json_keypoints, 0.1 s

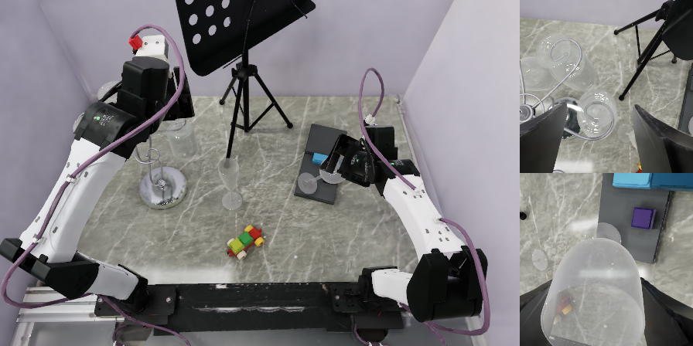R 311 -229 176, 65 24 -72, -13 -90 -42, 75. L 348 183 406, 90 0 -45, 4 -100 8, 69. Camera -180 5 966, 52 -3 -85, -2 -100 2
{"right": {"points": [233.6, -258.1, 262.7, 317.4, -186.2, 195.9, 305.1, -271.4, 156.1]}, "left": {"points": [240.9, 182.9, 459.8, 350.1, 138.7, 409.7, 346.7, 227.2, 403.0]}}

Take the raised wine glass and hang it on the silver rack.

{"right": {"points": [238.5, -224.3, 267.5, 329.0, -150.9, 219.9, 322.7, -211.8, 174.8]}, "left": {"points": [225.3, 188.4, 464.2, 331.2, 133.8, 416.9, 329.1, 221.3, 396.6]}}
